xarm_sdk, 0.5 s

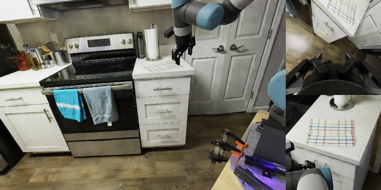R 468 -42 159, 19 -43 -88, -17 -90 40, 85. Camera 55 609 333, 69 -57 -45, -67 -74 -8
arm.set_servo_cartesian([467.8, -41.6, 159.1, 155.4, -14.3, -4.4])
arm.set_gripper_position(849)

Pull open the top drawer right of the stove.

arm.set_servo_cartesian([556.6, -72.9, 39.0, 135.8, -11.2, 21.4])
